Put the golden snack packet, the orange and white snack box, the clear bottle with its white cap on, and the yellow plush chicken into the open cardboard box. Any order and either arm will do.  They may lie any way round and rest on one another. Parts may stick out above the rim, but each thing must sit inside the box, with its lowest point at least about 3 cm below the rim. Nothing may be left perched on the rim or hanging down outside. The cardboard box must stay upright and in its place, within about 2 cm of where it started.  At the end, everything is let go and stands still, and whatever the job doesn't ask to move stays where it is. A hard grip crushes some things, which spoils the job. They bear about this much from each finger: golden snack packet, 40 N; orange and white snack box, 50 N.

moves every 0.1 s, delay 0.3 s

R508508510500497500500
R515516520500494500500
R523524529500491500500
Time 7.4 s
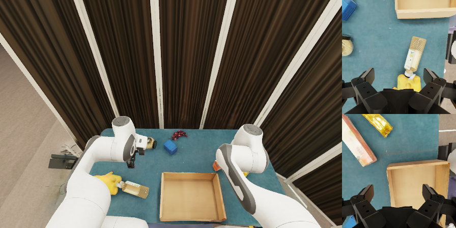C548 R576705338498600499490498400085e567619221 L448705349500600500496500400085e443619231

R529529534499490499500
R532532537498489499500
R532531538498488498500
R532531539498488498500
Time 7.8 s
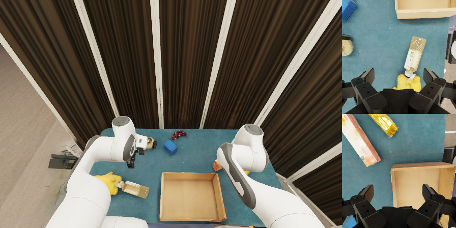C548 R578707341497600501494501400085e568618223 L448705349500600500496500400085e443619231

R532531539498488498500
R532530539498488498500
R532531538498488498500
R532531539498488498500
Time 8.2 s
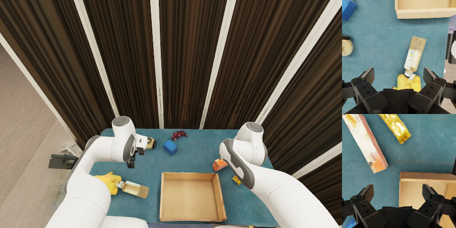C548 R586716352497600501505501400085e571613240 L448705349500600500496500400085e443619231

R531531538498488498500
R531532539498488498500
R530533539499488499500
R529534539499488499500
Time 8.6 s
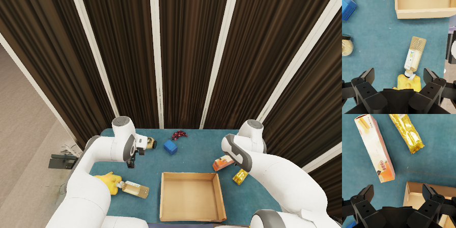C548 R594723362498600501515501401085e573611255 L448705349500600500496500400085e443619231

R527536538499488500500
R525538537499488501500
R523537534499489501500
R519530527499492501500
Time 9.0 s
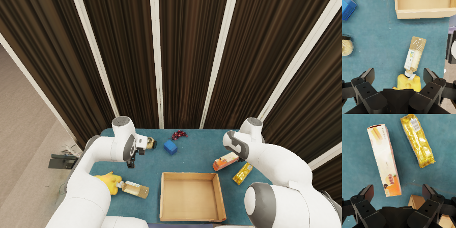C548 R603731372500600500526500403085e575612270 L448705349500600500496500400085e443619231

R515529522500493501500
R511526517500494501500
R509525514500494501500
R507523512500495501500
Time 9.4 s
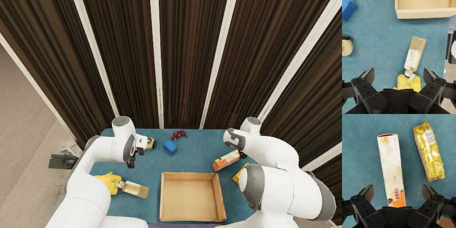C548 R608740379500600499535499406085e576616283 L448705349500600500496500400085e443619231

R506520510501496501500
R505517509501496501500
R505516508501496501500
R504515508500497501500
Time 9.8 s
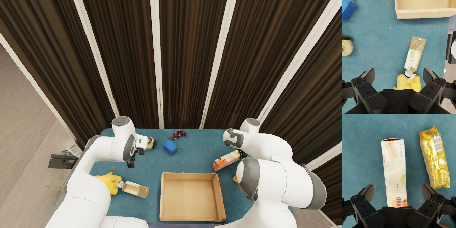C548 R611746382501600499539499408085e577618290 L448705349500600500496500400085e443619231

R504514508500497501500
R503514508500497501500
R502512507
R501510506
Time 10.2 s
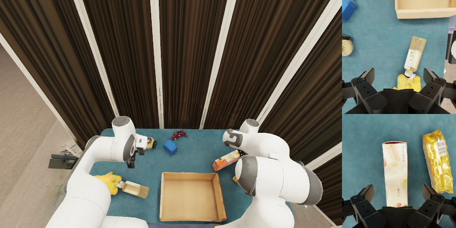C548 R612749384501600499542499409085e578620292 L448705349500600500496500400085e443619231

R501508505
R500506504
R501505503
R501504502
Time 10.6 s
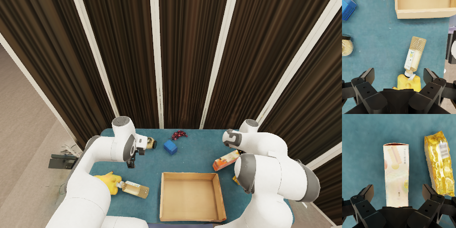C548 R612751385501600499543499410085e578621294 L448705349500600500496500400085e443619231

R500502501
hold
hold
hold
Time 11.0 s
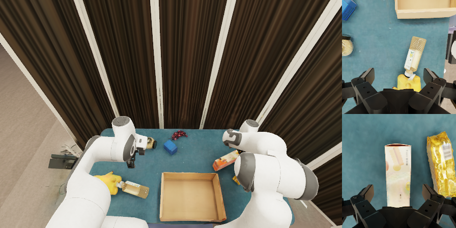C548 R613752385500600499544499410085e578621296 L448705349500600500496500400085e443619231

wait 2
R500512500
R501522500
R501529500
R501525499
R501523499
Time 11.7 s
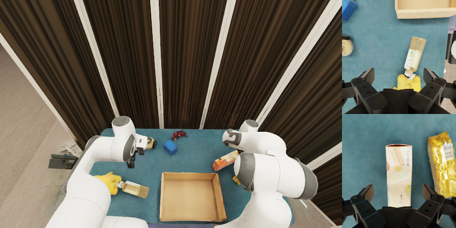C548 R613753386500600500544500410085e578622296 L448705349500600500496500400085e443619231

R501519499
R501516500
R500514500
R500513500
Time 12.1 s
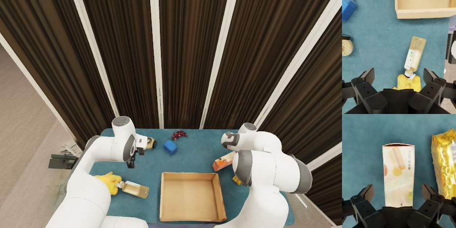C548 R613761386500600499544499410085e579625301 L448705349500600500496500400085e443619231

R500512501
R500511501
R500511501
R500509501
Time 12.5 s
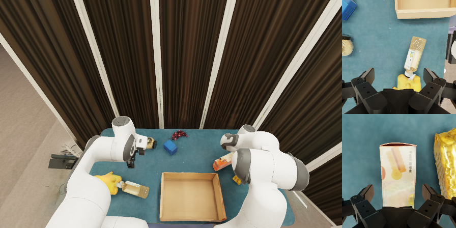C548 R613765386500600499544499410085e580626303 L448705349500600500496500400085e443619231

R501506501
R501504501
R501502501
hold
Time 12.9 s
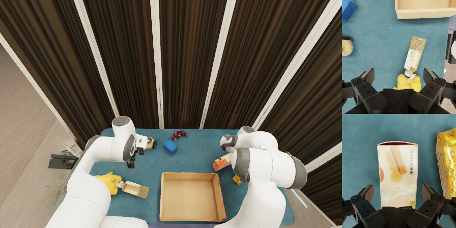C548 R613767385500600499544499410085e580627305 L448705349500600500496500400085e443619231

hold
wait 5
R500500500500500500460
R500500500500500500460
R500500500500500500460
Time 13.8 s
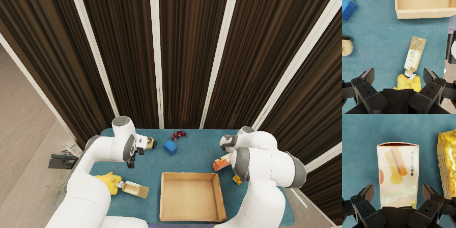C548 R613768386500600499544500410085e580628305 L448705349500600500496500400085e443619231

R500500500500500500460
R500500500500500500460
R500500500500500500460
R499500500500500500460
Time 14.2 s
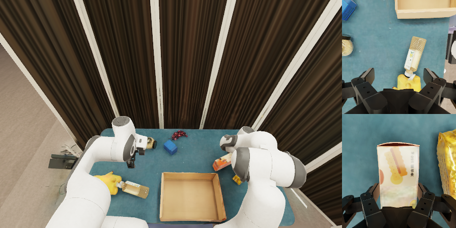C548 R613768386500600499544500410060e580628305 L448705349500600500496500400085e443619231

R499500500500500500460
R499500500500500500460
R499501500500500500460
R499501500500500500460
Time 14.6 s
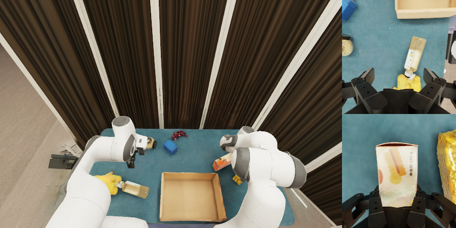C548 R613768386500600500544500410043e580628305 L448705349500600500496500400085e443619231

R499500500
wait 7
R499478500
R499455500
R498433498
R497416493
R491412482499498500490
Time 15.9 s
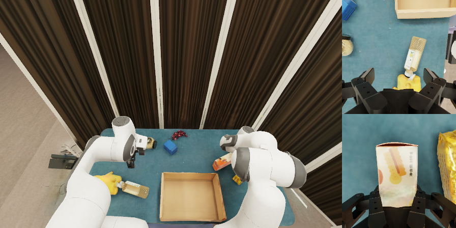C548 R613767386500600500544500410043e580627304 L448705349500600500496500400085e443619231

R485416472498496499490
R478435461497491498490
R471453453497487498490
R471470452497486498490
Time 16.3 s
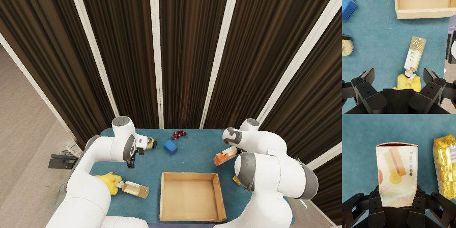C548 R611748389498600502546503411043e578621294 L448705349500600500496500400085e443619231

R469482449497484498490
R469488448497482498490
R471491450498483498490
R470492450498482498490
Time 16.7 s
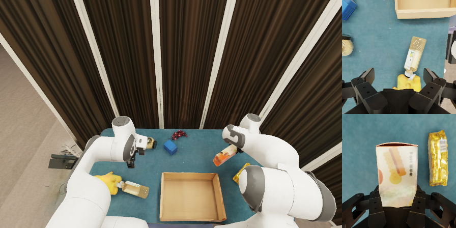C548 R605735383498600502555503416043e576615282 L448705349500600500496500400085e443619231

R470493450499482498490
R472494453499483498490
R471494453500482498490
R470495453501481497490
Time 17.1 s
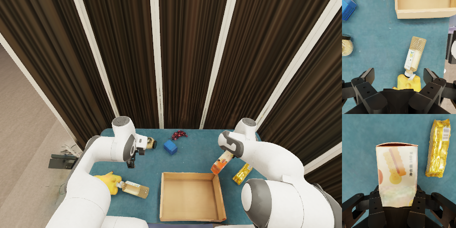C548 R595734373498600501568502427043e574613272 L448705349500600500496500400085e443619231

R473495456501482497490
R472496455501482498490
R471496455502482498490
R474496458502483498490
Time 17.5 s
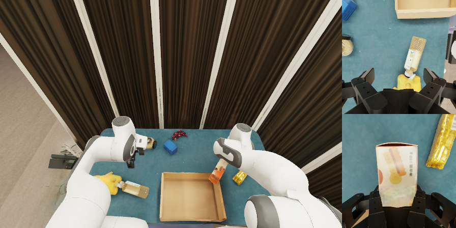C548 R584734362498600499581501442043e572611261 L448705349500600500496500400085e443619231

R473496457502482498490
R472497456502481498490
R474497458502482498490
R473498457502482498490
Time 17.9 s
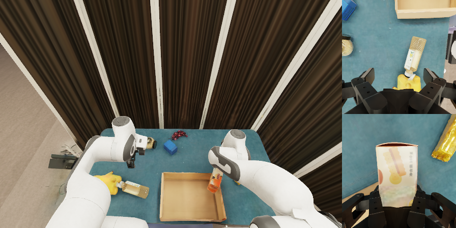C548 R574735352498600498590501456043e572611251 L448705349500600500496500400085e443619231

R474498457502482498490
R475498459502483498490
R484497467501488498490
R487497470501490498490
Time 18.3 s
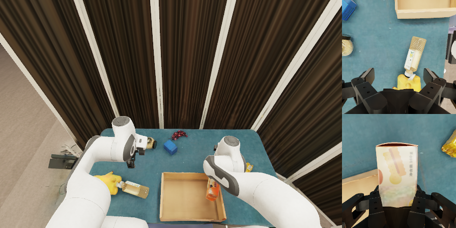C548 R565735343498600499596501473043e572613242 L448705349500600500496500400085e443619231

R490497473500491499490
R490497474500491499490
R491497475499492499490
R493497477499493499490
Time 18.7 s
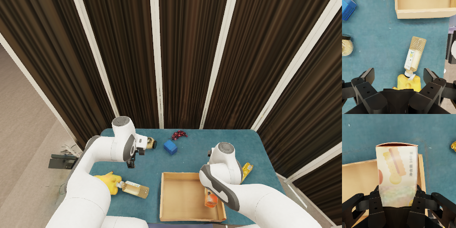C548 R558735337499600500599501485043e574615234 L448705349500600500496500400085e443619231

R494497479499494499490
R495498480499495499490
R495498480499495499490
R495498480499495499490
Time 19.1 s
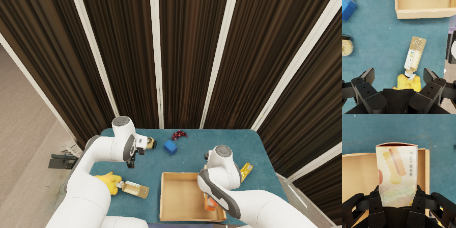C548 R555735333499600501600501492043e575616230 L448705349500600500496500400085e443619231

R496498482499496500490
R498498484
R500497486
R501497487
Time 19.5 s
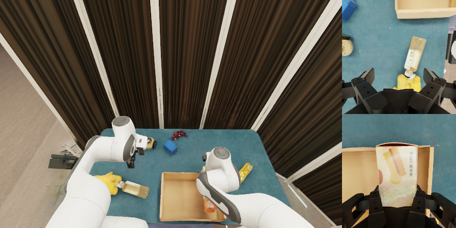C548 R553736331500600501600500497043e576617228 L448705349500600500496500400085e443619231

R501498487
R501498489
R501498493
R501499496
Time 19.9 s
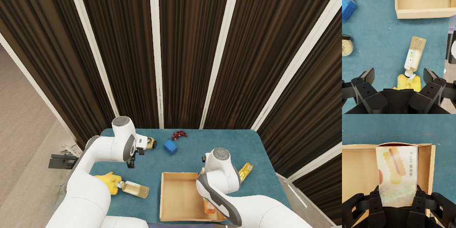C548 R553735329500600500600500499043e577617227 L448705349500600500496500400085e443619231

hold
hold
hold
R501501502
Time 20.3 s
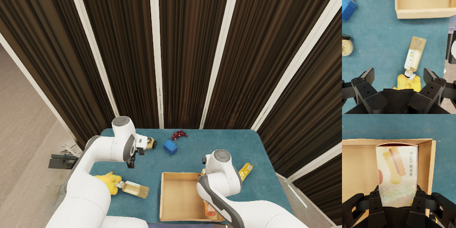C548 R552735327499600500600501499043e579619223 L448705349500600500496500400085e443619231

R500501502
R500501502
R500501502
R501501502
R501500502
R501500502
R501500503
R500499503
R500499503
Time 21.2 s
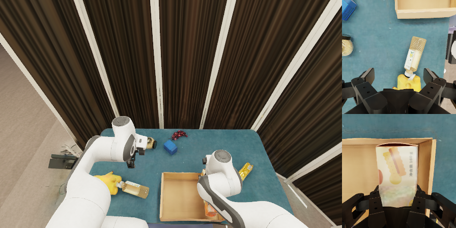C548 R553735327499600500600501499043e579619223 L448705349500600500496500400085e443619231

R500499503
R500499502
hold
hold
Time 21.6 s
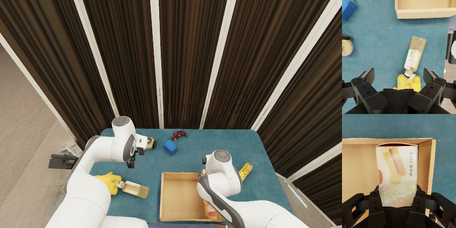C548 R553735327500600499600500499043e579619223 L448705349500600500496500400085e443619231

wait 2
R500515500
R500530500
R501540500
R501550498
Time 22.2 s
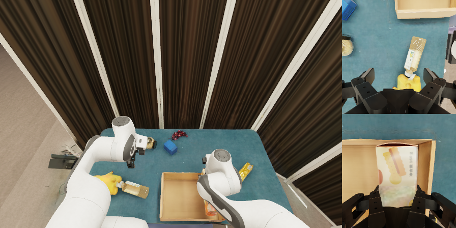C548 R553735327500600500600500499043e578618225 L448705349500600500496500400085e443619231

R501552497
R501549497
R500537497
R500531498
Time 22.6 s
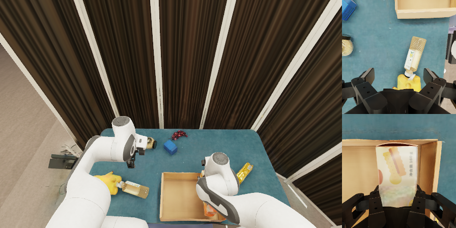C548 R553744328499600500600501499043e576615233 L448705349500600500496500400085e443619231

R499527498
R499524499
R498521498
R498518498e509500529
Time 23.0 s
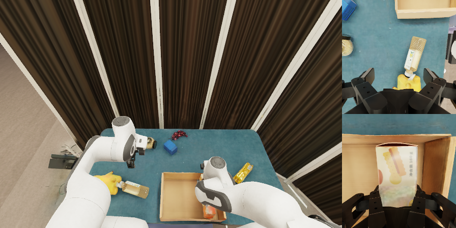C548 R553754327500600498600500500043e573612246 L448705349500600500496500400085e443619231

R498515498e512501526
R498513498
R497512499
R496512499
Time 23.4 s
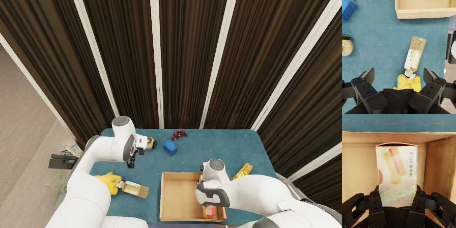C548 R553761328500600498600500501043e573611256 L448705349500600500496500400085e443619231

R496510499
R496507499
R497504499
R497502500
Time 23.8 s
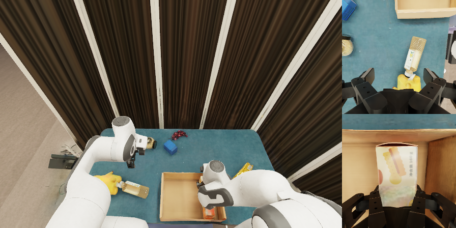C548 R554764328500600499600500500043e575611262 L448705349500600500496500400085e443619231

R496501500
R496501500
R497501499
R498501499
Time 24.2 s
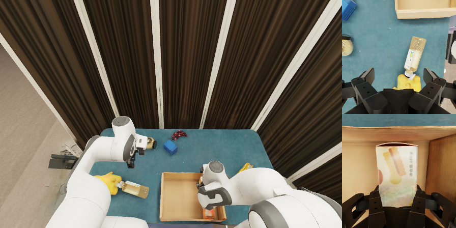C548 R554765327500600499600500500043e574612264 L448705349500600500496500400085e443619231

R499501498
hold
R500500498
R500500498
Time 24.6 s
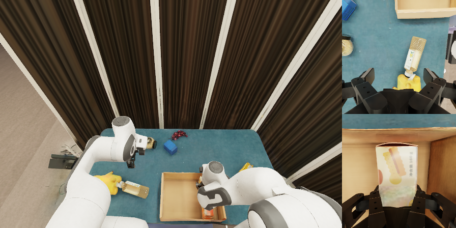C548 R553766328500600500600500499043e574612264 L448705349500600500496500400085e443619231

hold
hold
hold
hold
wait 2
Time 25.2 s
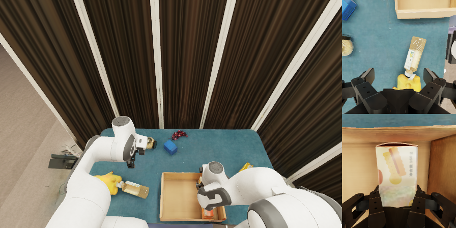C548 R553766327500600500600500499043e574612265 L448705349500600500496500400085e443619231

R500499500501500500523
R500499500501500500523
R500499500500500500523
R499499500500500500517
R499499499500500500509
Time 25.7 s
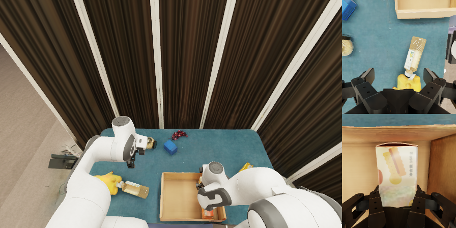C548 R553766327500600500600500499046e574612265 L448705349500600500496500400085e443619231

hold
hold
hold
hold
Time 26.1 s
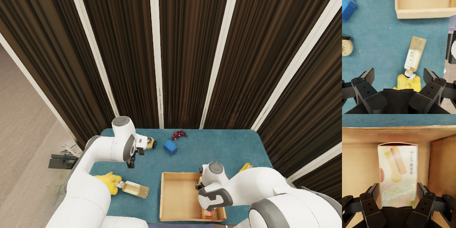C548 R553766327500600500600500499066e575612265 L448705349500600500496500400085e443619231

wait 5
R501478499499502500500
R501457499500504500500
R509439505500509500500
R518428511502513501500
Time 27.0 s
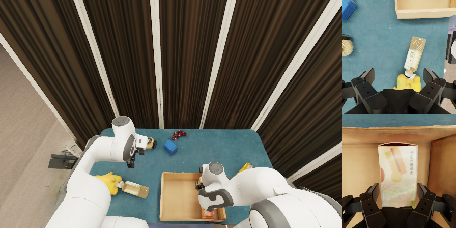C548 R553765327500600500600500499066e576612263 L448705349500600500496500400085e443619231

R531440517503515502500
R540455520503514501500
R543471519502513500500
R546485520500512499500
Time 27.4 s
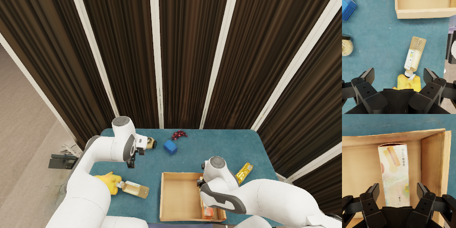C548 R555752328501600498600499490066e585613247 L448705349500600500496500400085e443619231

R548493522500511499500
R548497523499511498500
R551500524499510498500
R553501526498510498500
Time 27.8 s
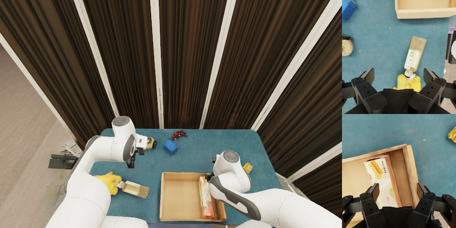C548 R565744331499600501597502478066e590617234 L448705349500600500496500400085e443619231

R553502527499509498500
R554503529499509498500
R554504530499509498500
R553504530500509498500
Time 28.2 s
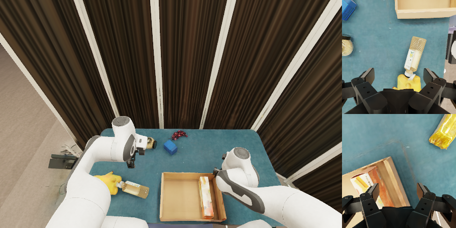C548 R577743336498600501593502464066e588616236 L448705349500600500496500400085e443619231

R553505531500509498500
R552505531500510499500
R551505531500510499500
R552505531500510499500
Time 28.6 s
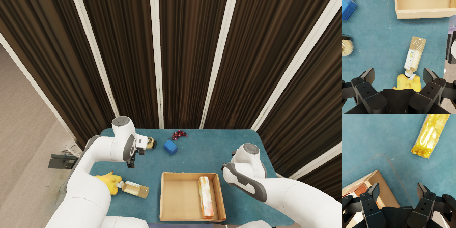C548 R590743341499600500589501454066e587614243 L448705349500600500496500400085e443619231

R553505532500509499500
R553505532500509498500
R552511532500509498500
R550516532500509498500
